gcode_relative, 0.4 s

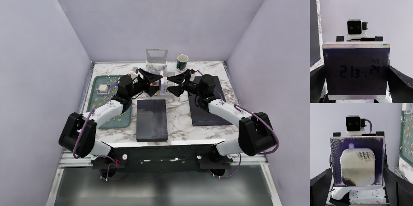R 335 -38 276, 52 85 -2, -2 -1 -100, 77. L 344 18 276, 60 -80 -3, 3 -2 100, 87. Camera -111 45 851, 49 -1 -87, -1 -100 0

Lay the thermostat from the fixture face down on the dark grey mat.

T1 G91 G1 X-0.5 Y9.2 Z0.1 A0.0 B-0.1 C0.3 S75.6
T2 G91 G1 X0.0 Y0.0 Z0.0 A0.0 B0.0 C0.0 S67.5
